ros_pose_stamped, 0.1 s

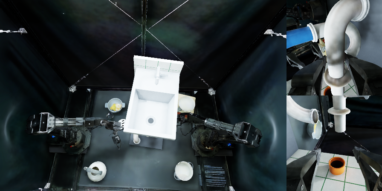R 130 -88 240, 12 96 -25, 3 25 97, 59. L 53 36 224, 0 -87 -50, 5 50 -87, 31. Camera -219 2 1236, 44 -1 -90, 2 -100 2
right_pose: {position: {x: 0.1300, y: -0.0882, z: 0.2402}, orientation: {x: 0.052, y: 0.789, z: 0.611, w: 0.038}}
right_gripper: {position: 0.0589}
left_pose: {position: {x: 0.0531, y: 0.0357, z: 0.2236}, orientation: {x: 0.022, y: 0.865, z: -0.500, w: 0.011}}
left_gripper: {position: 0.0308}

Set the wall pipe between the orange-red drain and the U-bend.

right_pose: {position: {x: 0.1300, y: -0.0882, z: 0.2402}, orientation: {x: 0.052, y: 0.789, z: 0.610, w: 0.038}}
right_gripper: {position: 0.0598}
left_pose: {position: {x: 0.1051, y: 0.0222, z: 0.2342}, orientation: {x: 0.050, y: 0.888, z: -0.456, w: -0.009}}
left_gripper: {position: 0.0000}
